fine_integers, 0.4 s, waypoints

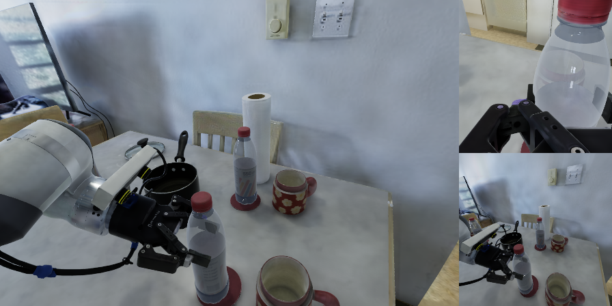R 484 -274 134, 33 -88 -34, -93 -35 2, 64. Camera 283 -453 452, 74 47 -48, 50 -86 -7
48429,-27414,13401,17704,-12040,12204,6367

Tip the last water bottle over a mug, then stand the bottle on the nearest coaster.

49092,-28599,13657,17214,-12098,12548,2355
